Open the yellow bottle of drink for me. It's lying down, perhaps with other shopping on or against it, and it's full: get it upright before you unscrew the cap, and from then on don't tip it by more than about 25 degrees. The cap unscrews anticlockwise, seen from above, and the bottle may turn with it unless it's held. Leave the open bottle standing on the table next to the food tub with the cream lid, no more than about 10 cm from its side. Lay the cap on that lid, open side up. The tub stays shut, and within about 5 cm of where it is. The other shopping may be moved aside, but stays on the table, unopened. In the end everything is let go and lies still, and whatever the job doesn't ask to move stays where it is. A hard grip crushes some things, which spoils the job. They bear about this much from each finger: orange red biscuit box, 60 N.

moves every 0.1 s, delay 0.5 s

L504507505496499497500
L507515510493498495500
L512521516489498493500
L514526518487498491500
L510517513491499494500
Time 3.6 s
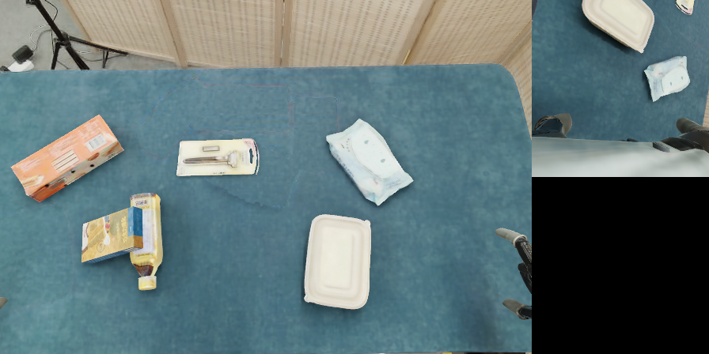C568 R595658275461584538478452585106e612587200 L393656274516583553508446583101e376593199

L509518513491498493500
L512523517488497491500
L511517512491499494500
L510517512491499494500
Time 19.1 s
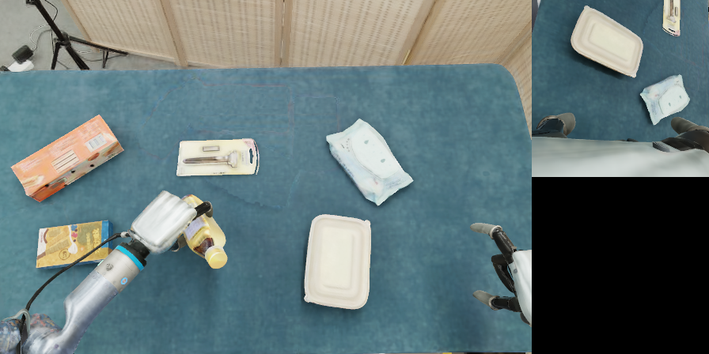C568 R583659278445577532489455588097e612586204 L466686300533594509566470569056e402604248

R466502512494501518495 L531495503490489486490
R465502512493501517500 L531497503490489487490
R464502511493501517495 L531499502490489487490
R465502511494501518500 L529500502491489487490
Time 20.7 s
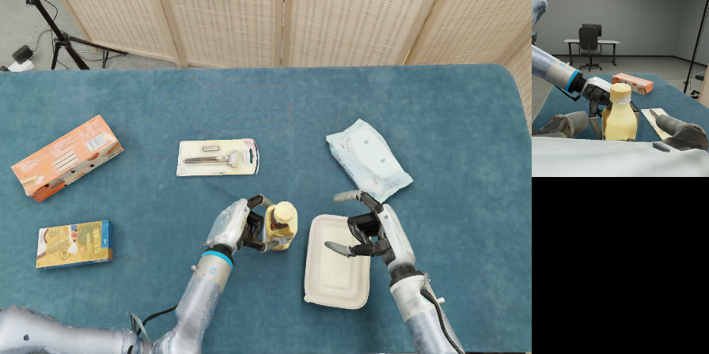C568 R528663296403505523522497597072e602608225 L503689301584555501500499600056e422625247

R492502503 L501499502e503496504
R493501503500501501500 L501498502
R493501503 L500498502
R493502502 L500499502
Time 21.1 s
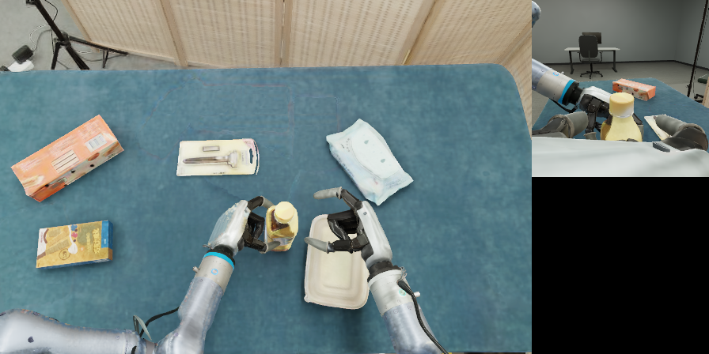C568 R520664298403502522522499597072e598613229 L504691301584554502498500600056e423627247

R493501502 L499499503
R496501501 L499499502
hold
hold
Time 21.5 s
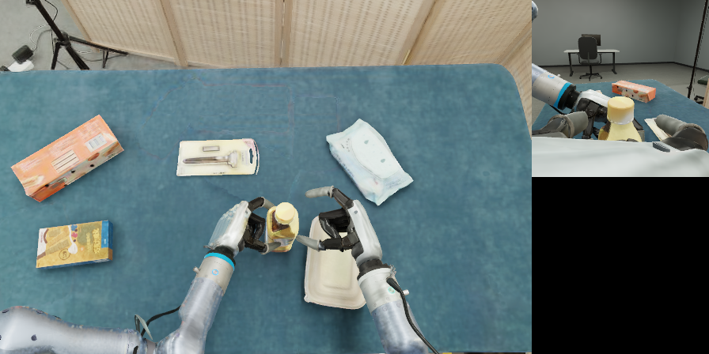C568 R517665299403501523523499597072e596616230 L504691300585553501499500600056e424626247

hold
hold
hold
R494501502 L500500501
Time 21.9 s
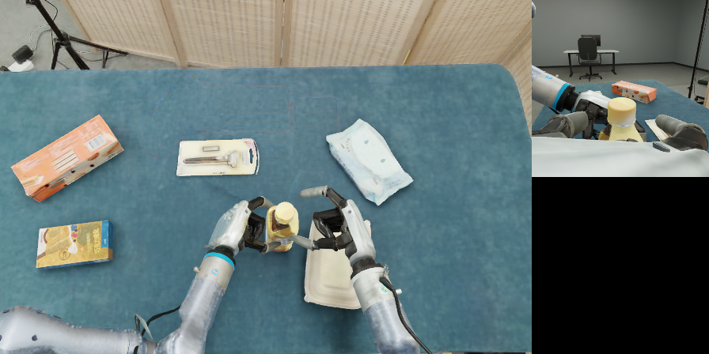C568 R515666299403500523523500597072e594618231 L504691301585553501499500600056e424626247

R489501503 L500501501500500499490
R491500502
R494501502500500501491 L501501499
R494502502500500501491 L501501499
R492501501 L501501498500500499490
R492501502 L501502499
R492501502 L501502499e502497503
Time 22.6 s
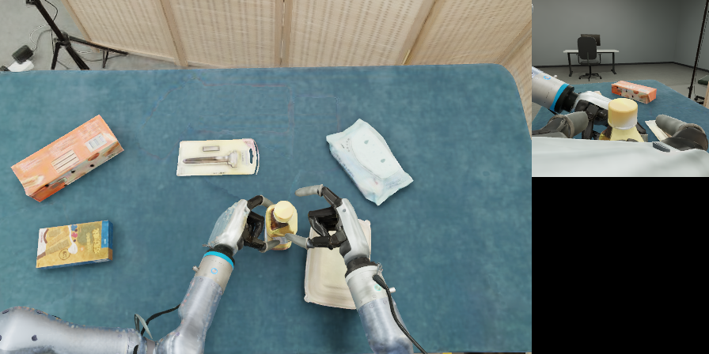C568 R512666300403500523523499597071e592619233 L504691301585553502498499600056e424626247

R493501501 L501502499499501499490e502496503
R495501501 L500502499
R498500501499500500460 L500502499
R500500500500500500460 L500501498
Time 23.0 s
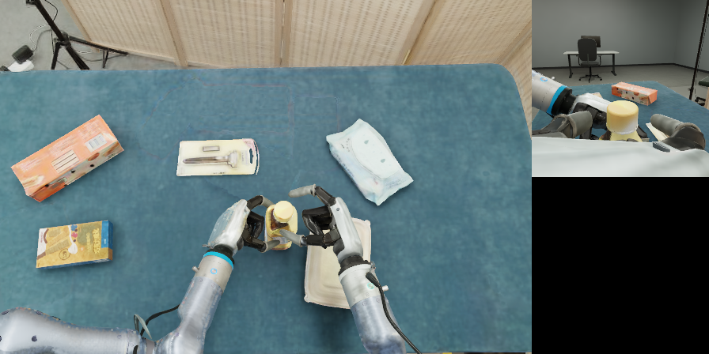C568 R510666301403500523523500597062e590620234 L504691301585552502498499600056e423626247

R500499500500500500470 L500501499
R499499499500500500472
R499499499500500500472
R499499500500499500472
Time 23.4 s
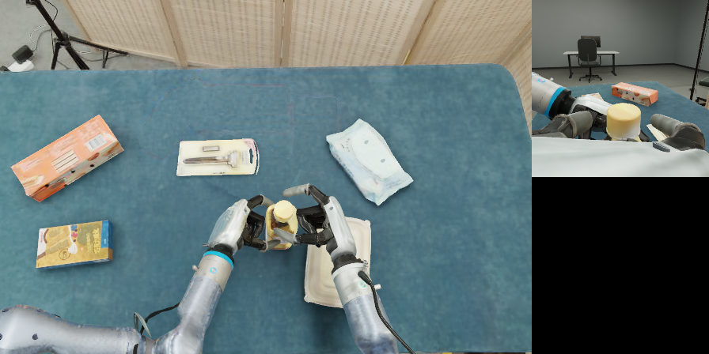C568 R507667301403500523523500597049e588622235 L504691302586551502499499600056e424626248

hold
hold
hold
hold
